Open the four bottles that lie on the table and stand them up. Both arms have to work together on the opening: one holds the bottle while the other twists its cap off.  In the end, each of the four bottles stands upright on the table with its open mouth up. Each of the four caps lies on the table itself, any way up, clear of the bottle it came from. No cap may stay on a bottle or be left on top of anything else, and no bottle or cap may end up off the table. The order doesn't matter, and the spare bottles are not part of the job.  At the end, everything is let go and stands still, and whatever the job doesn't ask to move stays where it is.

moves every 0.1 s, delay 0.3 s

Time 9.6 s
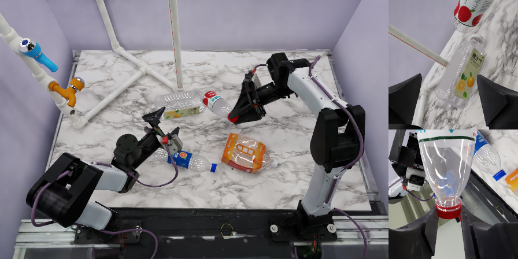C561 R529688365413546484548586482031 L487700371571498570548574453080

R496478501495502507490 L508481502508503498500
R497480501499501507490 L507482502507503498500
R498481501500500507490 L507484502506502498500
R498482501501500507490 L507484502505502498500
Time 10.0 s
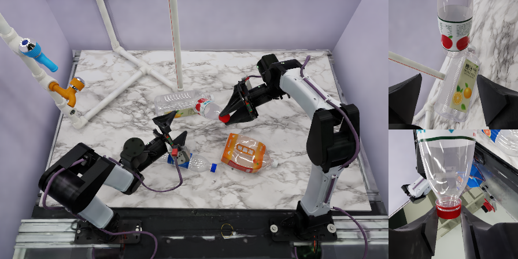C561 R524685363411541478546580462031 L493701369577496564539581457080

R498483501501500506490 L506486502504502498500
R499486500501500505490 L504491500503502498500
R500491500501500503490 L502496499
R501495499 L500498499
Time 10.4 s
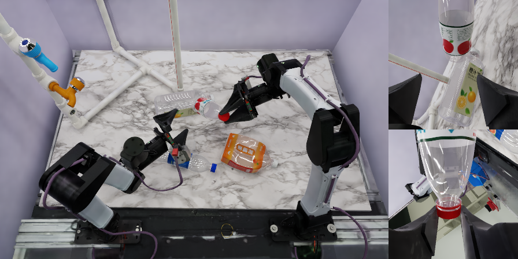C561 R523683363410538478544581460031 L494698369577494563540583460080

R501497499
R501498499 L499503500
R501498499 L499504500
L499504500
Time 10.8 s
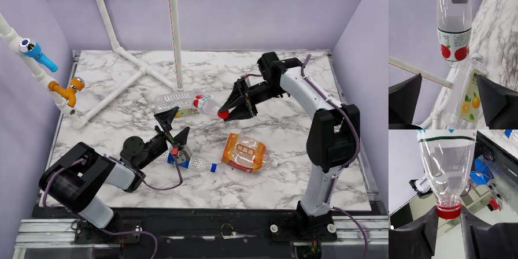C561 R523680363409534478541582460031 L495696369578490562540583462080

L499504501
L499504500
L499503500
L499502500
L499502500
L499502500
R500502501 L499502500
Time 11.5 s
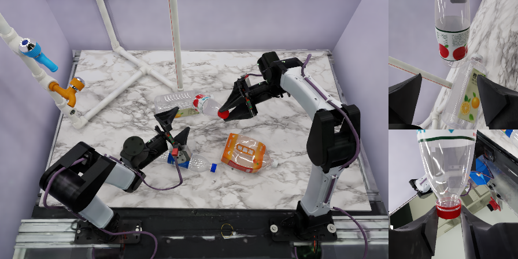C561 R523680363409534478540583461031 L495696369578491561540583461080

R500502500
R500502501
R500502500
R501502500
R500502500
R500502500
R500502500 L504502505499499501500
R501502500 L509502510499498501500
R501502500 L520502519
R500502500 L530498527499498501500
R500502500 L536495532
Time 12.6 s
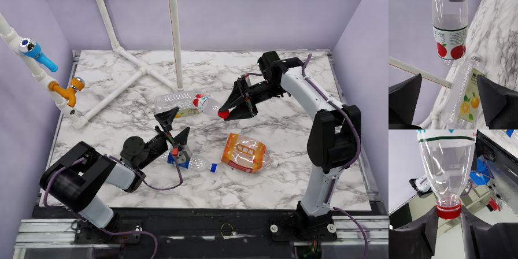C561 R523679363409534479540583461031 L495697369578491562540583461080

R500502500 L537494533
L535495531500499501500
L533496528
L524496521
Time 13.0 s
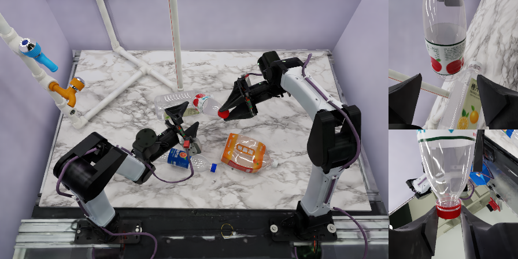C561 R523679363409535479540583461031 L505697377578491561540583460080

L518495515500499500500
L510496508
L506497506
L505496504
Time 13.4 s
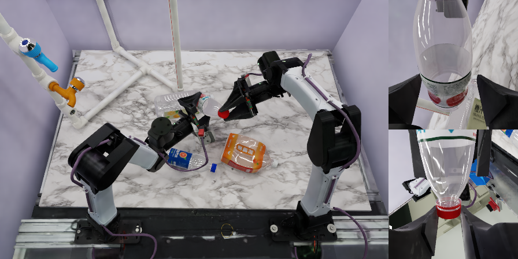C561 R523680363409535479541583461031 L513696384579492561540583460080

L505494503
L505494503501500500460
L505494503501500500460
L504495503501500500460
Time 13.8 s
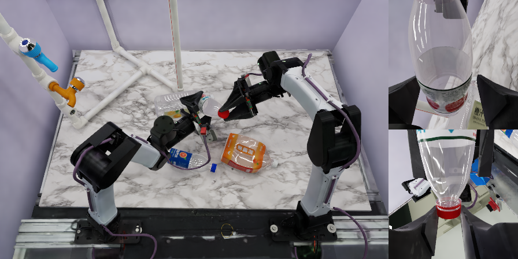C561 R523680363409535479541583461031 L514696385578492562540583460080

L503497501501500500460
L502496501501500500460
L502497500501500500460
R499500500500499500532 L502497500
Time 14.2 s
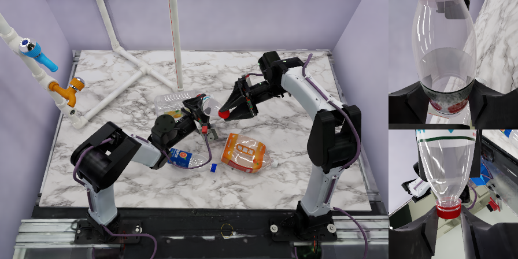C561 R523680363409535479541582461031 L515696386578492562540583460049

R499500499500499500532 L501497500
R500500498500499500530 L501497500
R500500497 L498500500
R507499497499498499500 L497502500
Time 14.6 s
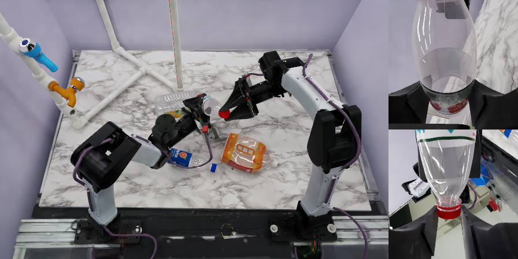C561 R523680363409535479541582461045 L515695386578492562540583460049

R514498497498498498500 L497503500
R524499502496501490500 L496509500496499501490
R532503509495504482500 L496514499493499502490
R529511516495519467500 L492529492481498504490
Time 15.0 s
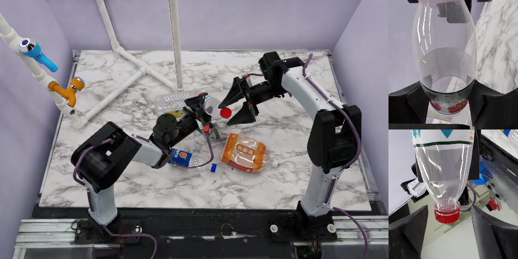C561 R524679362409535478542582461062 L516694386578491561540583461049

R522517518496532457500 L489543484470496506490
R513514511500545460500 L483552472461493508490
R508503509508554467500 L480555461457492509490
R499505506512550480500 L483551461462493508490
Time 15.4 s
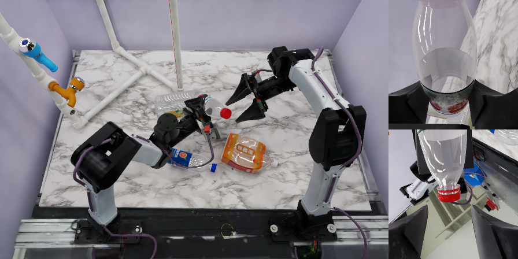C561 R530679364415549482552573456062 L516698385578498563538581456049

R493510512513544490500 L485548466467493508490
R489522516508528496500 L488538477478495506490
R488528516503515497500 L492525484486497504490
R492519519502508498500 L494512490493498501490
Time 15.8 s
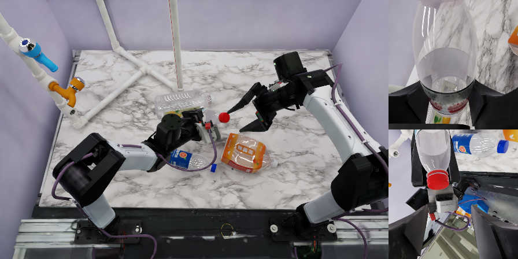C561 R532680357433573514553560439062 L513707378574523563536566434049

R495511517503505499500 L496505492496499500490
R498507516503505499500 L497503493
R499507513502504499500 L497502493
R500508512502504499500 L497501494
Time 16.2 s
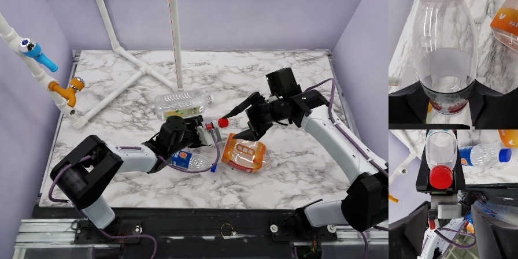C561 R529685356438575524546559434062 L511714374571534562535559427049

R500508511502503498500 L498501494
R500507509501503498500 L498501494
R500504507 L499501496
R500501503 L499501497
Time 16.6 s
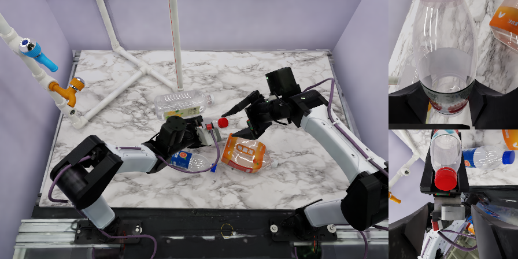C561 R528686358438574525545560434062 L511715374571535562535558427049

hold
hold
hold
hold
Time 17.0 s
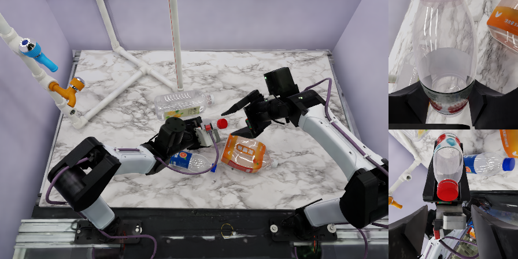C561 R528687360440575527544560433062 L510715373571535561536557426049

R496502503501500501500
R492504508503501503500
R488508509503501503500
R487512510
R488512508500500501500
R491511505
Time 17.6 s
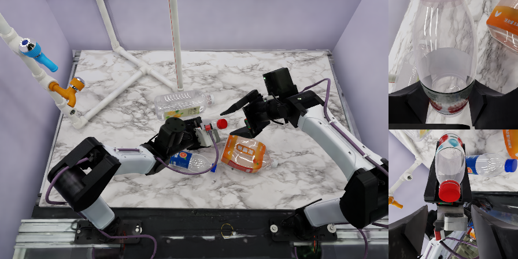C561 R527688361439574528543561434062 L510715373571535561536557426049

R495507504
R498503502
R499500503
R500500502
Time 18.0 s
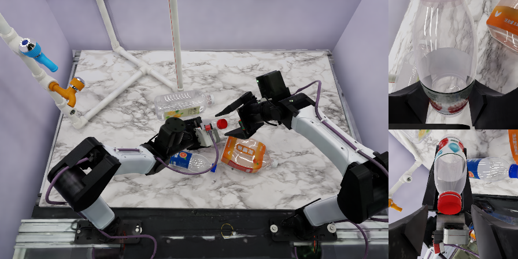C561 R524692362438574528543561434062 L510715373571535561536557426049

hold
hold
R501502500502497498460
R502503499504494497460
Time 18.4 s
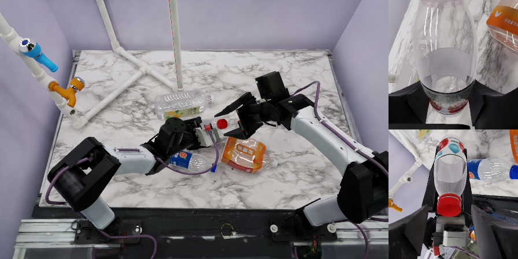C561 R523692362438573528543562434062 L510715373571535561536557426049

R503504498517479490460
R505504498530464484470
R506503500543449478470
R507500502551441474470 L501497502
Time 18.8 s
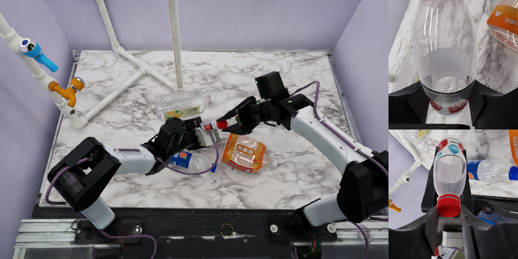C561 R524693362438573528545562436031 L510715373570536562536557426049

R507499503554437472490 L502497502
R507497504556437472490 L502497502
R507496505556436472490 L502497502
R507495506556437472490 L502497502
